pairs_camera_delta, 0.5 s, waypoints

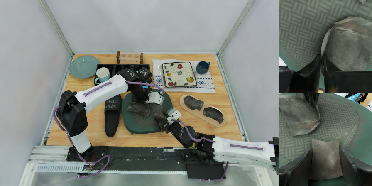R 109 121 760, -58 -60 55, 79 -56 23, 45. L 12 46 803, 39 48 78, -31 87 -38, 6. Camera 856, -1 -51 -86

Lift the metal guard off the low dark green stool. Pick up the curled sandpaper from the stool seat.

R: rotation rx=-0.1 ry=-0.1 rz=+0.0 grip=-45 | L: position x=-4 y=-23 z=-31 rotation rx=-0.6 ry=-9.5 rz=-15.2 grip=-6
